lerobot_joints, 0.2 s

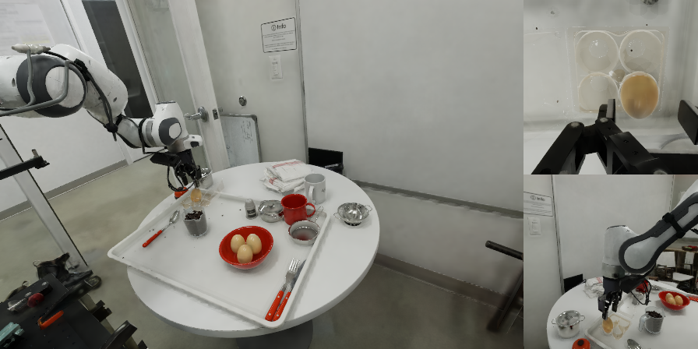R joints 16 60 6 -74 -5 136 19, 701 263 102, 3 4 -100, -7 100 4, 59. Camera 139 -559 585, 70 55 -46, 56 -82 -14
{"j1.pos": 15.7, "j2.pos": 59.8, "j3.pos": 5.9, "j4.pos": -74.1, "j5.pos": -4.9, "j6.pos": 136.3, "j7.pos": 18.5, "grip.pos": 69}

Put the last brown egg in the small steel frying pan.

{"j1.pos": 16.8, "j2.pos": 61.7, "j3.pos": 4.9, "j4.pos": -71.5, "j5.pos": -6.0, "j6.pos": 135.8, "j7.pos": 19.2, "grip.pos": 68}
